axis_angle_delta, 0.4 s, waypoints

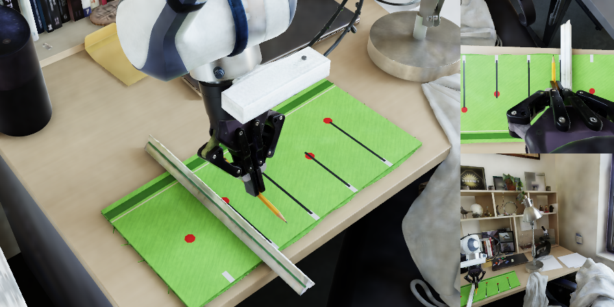R 420 253 54, -24 -25 -94, -77 64 2, 6. Camera -151 173 701, 69 13 -71, 18 -98 -1

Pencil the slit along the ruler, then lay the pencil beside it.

position: 1.0 -0.6 -2.0; rotation: -0.86 0.48 0.16 5.7; gripper: 0.0
